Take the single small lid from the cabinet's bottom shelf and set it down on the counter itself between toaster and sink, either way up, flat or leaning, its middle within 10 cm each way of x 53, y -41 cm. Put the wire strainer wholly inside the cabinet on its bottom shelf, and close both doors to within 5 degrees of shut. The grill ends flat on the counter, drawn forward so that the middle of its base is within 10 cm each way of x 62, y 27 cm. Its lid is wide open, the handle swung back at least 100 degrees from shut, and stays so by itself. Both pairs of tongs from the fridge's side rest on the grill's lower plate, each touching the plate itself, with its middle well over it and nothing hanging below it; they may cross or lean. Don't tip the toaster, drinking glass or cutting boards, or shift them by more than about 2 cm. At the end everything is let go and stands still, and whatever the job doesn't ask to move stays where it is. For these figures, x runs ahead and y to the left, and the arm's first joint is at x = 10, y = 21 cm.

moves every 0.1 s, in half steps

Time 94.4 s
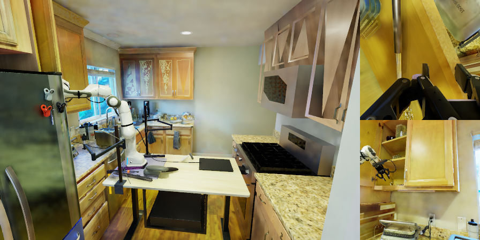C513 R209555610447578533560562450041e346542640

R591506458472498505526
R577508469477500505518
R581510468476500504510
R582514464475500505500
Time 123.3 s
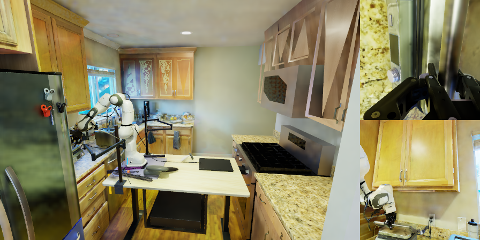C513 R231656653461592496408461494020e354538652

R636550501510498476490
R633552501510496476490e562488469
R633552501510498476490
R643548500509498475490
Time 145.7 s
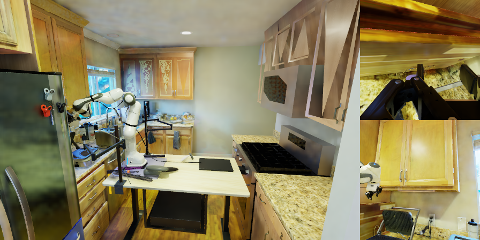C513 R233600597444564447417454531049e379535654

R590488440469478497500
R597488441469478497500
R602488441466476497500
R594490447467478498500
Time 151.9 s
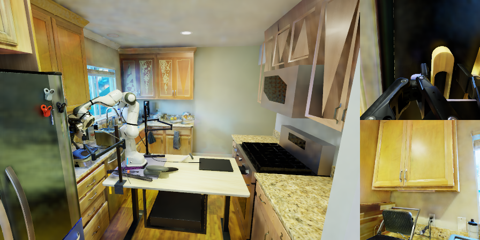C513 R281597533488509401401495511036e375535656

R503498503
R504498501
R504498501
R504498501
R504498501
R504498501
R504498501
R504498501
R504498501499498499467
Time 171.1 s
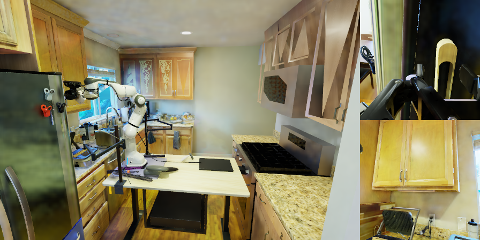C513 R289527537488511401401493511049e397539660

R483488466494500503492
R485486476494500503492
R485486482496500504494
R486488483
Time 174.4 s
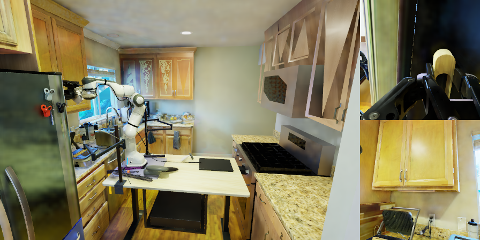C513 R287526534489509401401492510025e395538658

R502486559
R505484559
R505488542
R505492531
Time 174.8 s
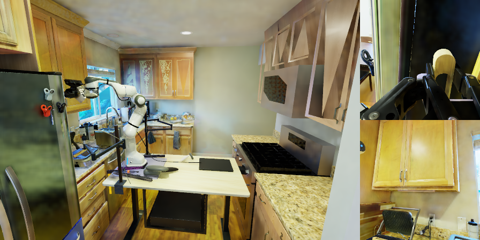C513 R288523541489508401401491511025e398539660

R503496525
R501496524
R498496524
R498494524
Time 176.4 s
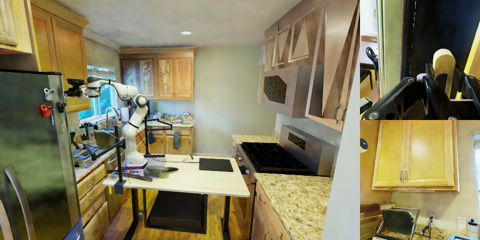C513 R288522548488509401401492511025e401540663

R500496497
R500496497
R500496497
R500496497
R500498497
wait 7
R497514525503500500490
R495528552507500499490
R497542574510500499490
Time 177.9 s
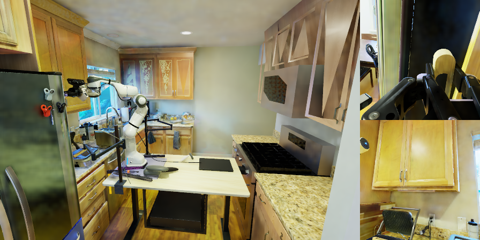C513 R287523551489511401401492510025e401540663

R502538565507500499490
R505552559511500497490
R505568554517500497490
R501584558521502499490
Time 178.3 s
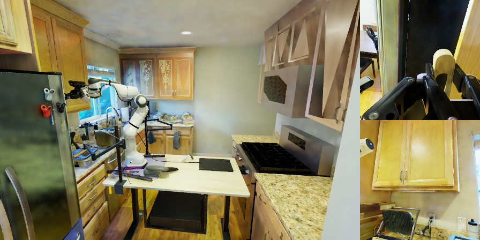C513 R286530559490518402401492509025e403541665

R501570547518502499490
R500572545518502499490
R500578545521500499490
R497588548525500497490
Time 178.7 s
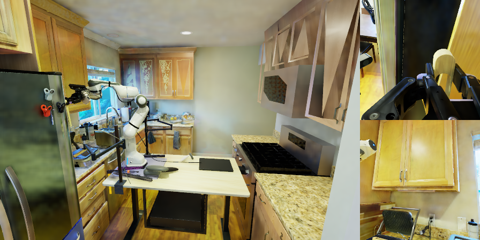C513 R284541566490529405401492508025e404541665

R498570541520502497490
R497572540520502497490
R495576541523500497490
R493588544525500497490
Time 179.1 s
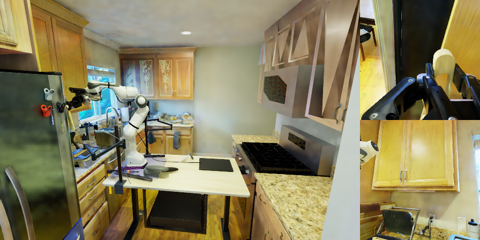C513 R282552571490540409401492507025e404541664

R494570537520500497490
R491572537521500496490
R490578538523500497490
R488588542527500496490
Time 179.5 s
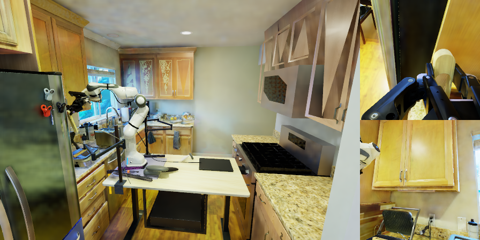C513 R281563577490551414401492507025e403541662

R491572534521500496490
R491572534523500497490
R491576537525500497490
R490586541528500497490
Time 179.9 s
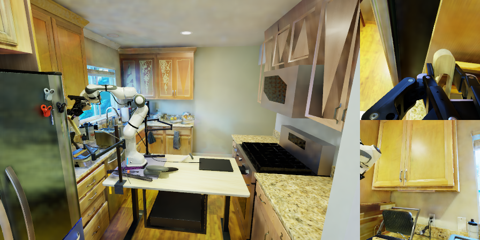C513 R278574582491561422400493506025e401540661

R493570532523500497490
R493572532524500499490
R491578537527498499490
R490586544530498499490
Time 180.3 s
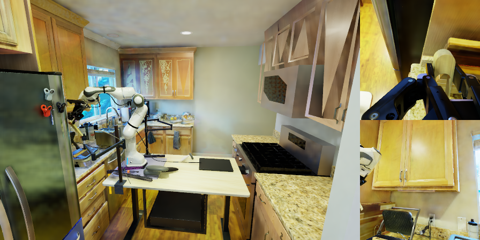C513 R276585588492571430400494505025e400539658

R493570535523500497490
R491572537523500497490
R488576540527500499490
R488584545530500499490
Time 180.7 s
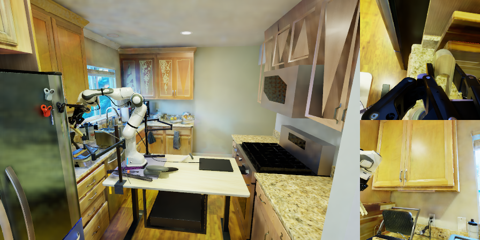C513 R275595594494580440400496504025e397538656

R488568534524500499490
R487570535523500500490
R483574539525500500490
R481584547530502502490
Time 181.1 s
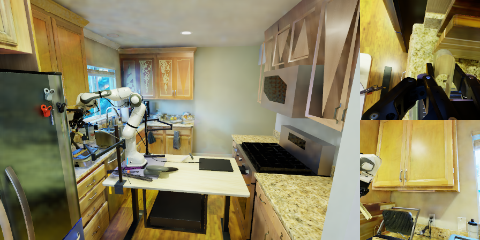C513 R273606600496587452400497502025e394538654

R483568537524502502490
R483570537524502502490
R483574542524500502490
R481584549528500500490
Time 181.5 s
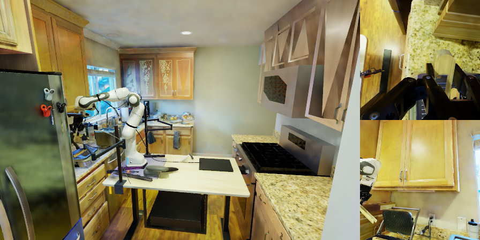C513 R271616606497593463400498502025e390537652

R484568538523500500490
R484570538524500502490
R481574541524500502490
R481582547527500502490
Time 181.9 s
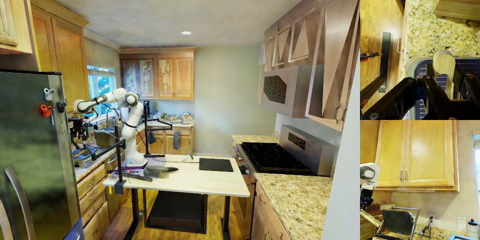C513 R269626613499597476400499502025e386536650

R486568537521500502490
R486572537521500502490
R484576541521500502490
R484584547524500502490
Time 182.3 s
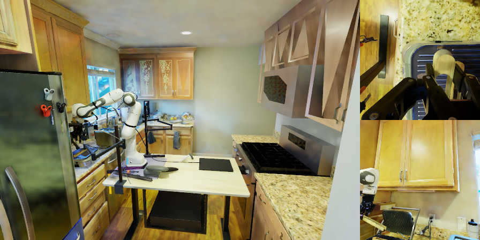C513 R267635618499599486400499502025e381536648

R488570537520500500490
R488572534518500502490
R486576534518498502490
R486586539520498500490
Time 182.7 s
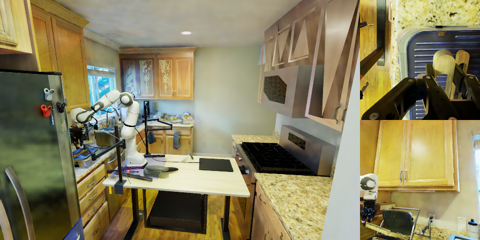C513 R265646625500600498400500502025e374535647

R488572531516498499490
R490578524511498500490
R490578518510498501490
R493578518508498503490
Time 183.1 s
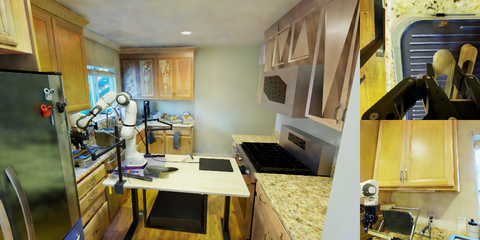C513 R263657629501600506400501502025e366536647

R496574516507498501490
R499554510
R500544506
R501536501
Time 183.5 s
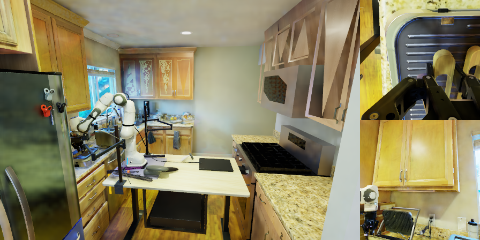C513 R262665630502600508400501502025e360537647

R501534501
R503532500
R504528501
R504526501
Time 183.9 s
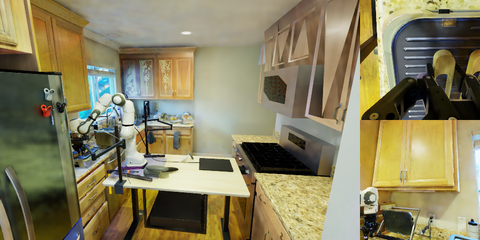C513 R262670630502600509400501502025e357537647

R504524501
R504524501
R506520500
R506516500
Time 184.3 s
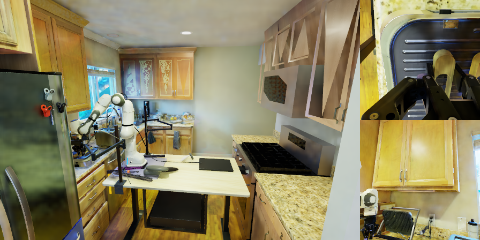C513 R262672630502600509400501502025e355538647

R506510500
R506506500
R504504501500498503514
R504504501500498503513
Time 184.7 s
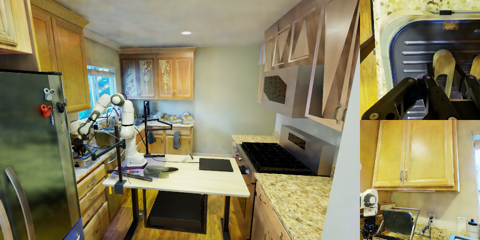C513 R262673630501600509400501502029e355538647

R504504501500498503513
R504502501499500501506
R504500501
R503498500
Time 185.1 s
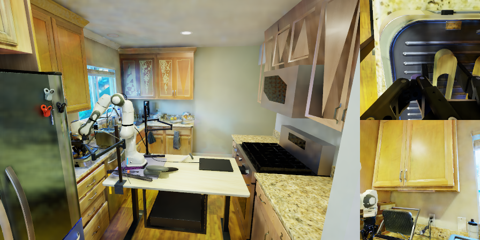C513 R262674630501600508400500502038e355538647

R503496500
R501496499
R501496499
R503496500
R503496500
R503496500
hold
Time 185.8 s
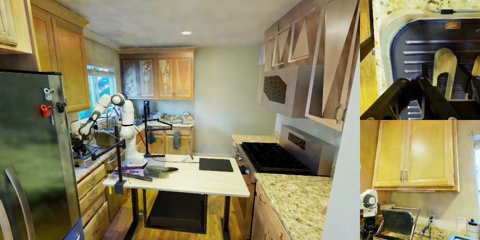C513 R262673631500600508400500502038e355538647

hold
hold
hold
R503458500
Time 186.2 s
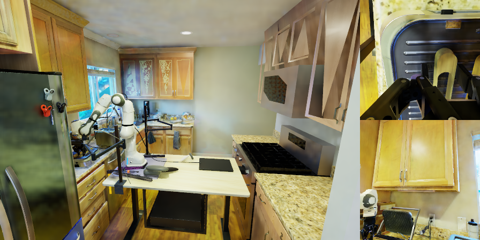C513 R262673630500600508400500503038e357537647

R506412500
R514374500
R520348500
R533342499
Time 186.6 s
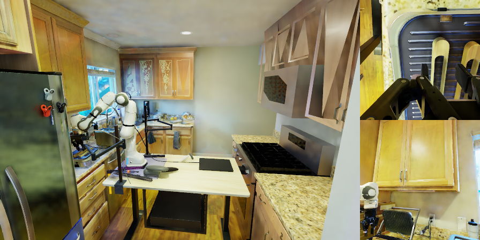C513 R264657631500600507400500503038e367536646

R544346499
R552352496
R555356496
R541400496
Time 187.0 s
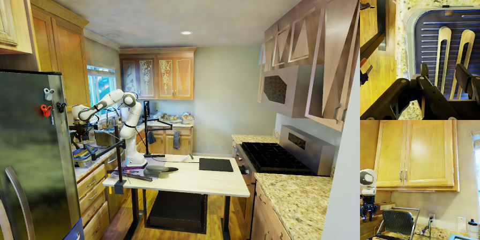C513 R270636630499600508400499502038e384536645

R524440499
R511478500
R503496500
R500504500500500494500
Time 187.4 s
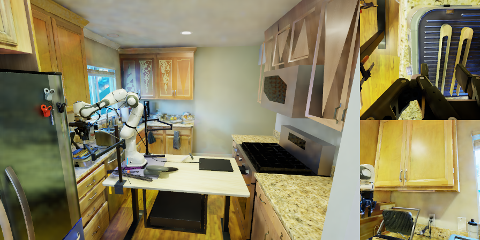C513 R273630630498600509400498502038e390537644

R500504500500500494500
hold
R496500499
R493496499
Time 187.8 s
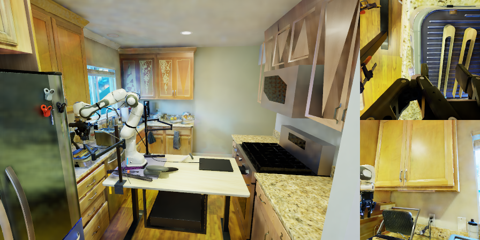C513 R273631630500600508400500502038e389537645

R493494499
R494496500
R497498503
R499498504
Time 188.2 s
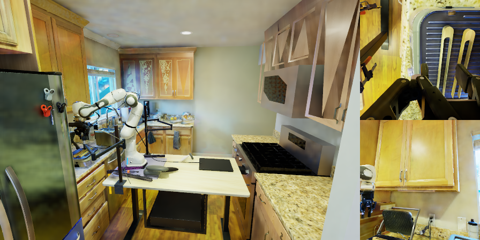C513 R272631630500600508400500502038e388537645

hold
hold
hold
hold
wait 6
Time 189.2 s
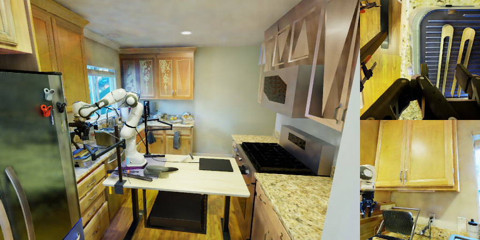C513 R272631630500600509400500502038e388537645

hold
hold
hold
hold
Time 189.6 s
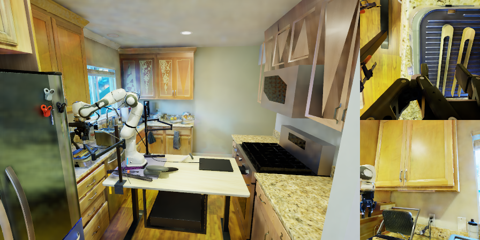C513 R272631630500600509400500502038e388537645

done
